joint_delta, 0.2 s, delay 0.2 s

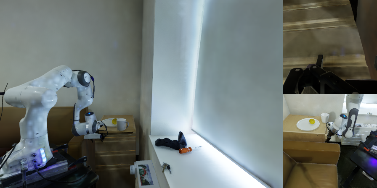R joints 26 61 -8 -120 -23 207 8, 528 237 244, 35 23 -91, -59 81 -2, 83. Camera -209 -852 852, 78 61 -12, 61 -79 0

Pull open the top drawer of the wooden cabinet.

R478503512530487464493500
